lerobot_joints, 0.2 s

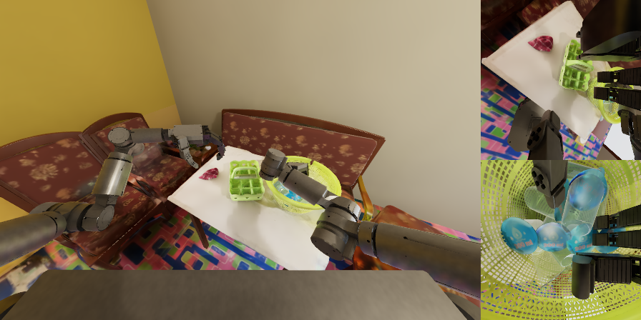R joints -46 119 -129 44 118 100 63, 550 -289 103, -25 -4 -97, -21 98 2, 63, tips -58 -56 143, -76 -128 142, -52 -146 140, -6 -90 64. L joints -138 -75 -84 75 -94 -78 -123, 489 140 316, -24 -9 -97, 65 -75 -9, 81, tips -59 68 139, -74 156 130, -55 187 129, -11 105 32. Torso joints 33. Base. Camera 55 -2 664, 78 0 -63, 0 -100 1
{"right_j1.pos": -46.3, "right_j2.pos": 119.2, "right_j3.pos": -129.0, "right_j4.pos": 43.6, "right_j5.pos": 118.5, "right_j6.pos": 100.4, "right_j7.pos": 62.8, "right_grip.pos": 51, "right_thumb_x.pos": -58.5, "right_thumb_y.pos": -55.6, "right_thumb_z.pos": 143.1, "right_index_x.pos": -76.2, "right_index_y.pos": -128.3, "right_index_z.pos": 142.1, "right_middle_x.pos": -51.8, "right_middle_y.pos": -146.3, "right_middle_z.pos": 140.2, "right_ring_x.pos": -5.5, "right_ring_y.pos": -90.1, "right_ring_z.pos": 63.9, "left_j1.pos": -137.7, "left_j2.pos": -74.8, "left_j3.pos": -83.7, "left_j4.pos": 74.6, "left_j5.pos": -93.7, "left_j6.pos": -77.9, "left_j7.pos": -123.5, "left_grip.pos": 63, "left_thumb_x.pos": -59.3, "left_thumb_y.pos": 68.0, "left_thumb_z.pos": 138.8, "left_index_x.pos": -74.2, "left_index_y.pos": 156.0, "left_index_z.pos": 129.7, "left_middle_x.pos": -54.8, "left_middle_y.pos": 186.9, "left_middle_z.pos": 129.4, "left_ring_x.pos": -11.0, "left_ring_y.pos": 104.8, "left_ring_z.pos": 32.3, "t1.pos": 32.9, "forward.pos": 0.0, "left.pos": 0.0, "turn_left.pos": 0.0}

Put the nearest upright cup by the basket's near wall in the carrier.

{"right_j1.pos": -46.2, "right_j2.pos": 119.2, "right_j3.pos": -128.9, "right_j4.pos": 43.3, "right_j5.pos": 118.2, "right_j6.pos": 100.2, "right_j7.pos": 63.0, "right_grip.pos": 21, "right_thumb_x.pos": -58.7, "right_thumb_y.pos": -69.6, "right_thumb_z.pos": 134.0, "right_index_x.pos": -72.6, "right_index_y.pos": -121.7, "right_index_z.pos": 139.3, "right_middle_x.pos": -40.3, "right_middle_y.pos": -122.2, "right_middle_z.pos": 127.9, "right_ring_x.pos": -5.6, "right_ring_y.pos": -90.0, "right_ring_z.pos": 63.8, "left_j1.pos": -137.7, "left_j2.pos": -74.8, "left_j3.pos": -83.7, "left_j4.pos": 74.6, "left_j5.pos": -93.7, "left_j6.pos": -77.9, "left_j7.pos": -123.5, "left_grip.pos": 64, "left_thumb_x.pos": -59.4, "left_thumb_y.pos": 68.7, "left_thumb_z.pos": 138.5, "left_index_x.pos": -74.2, "left_index_y.pos": 156.0, "left_index_z.pos": 129.7, "left_middle_x.pos": -54.4, "left_middle_y.pos": 186.2, "left_middle_z.pos": 129.5, "left_ring_x.pos": -11.0, "left_ring_y.pos": 104.8, "left_ring_z.pos": 32.2, "t1.pos": 32.9, "forward.pos": 0.0, "left.pos": 0.1, "turn_left.pos": 0.0}
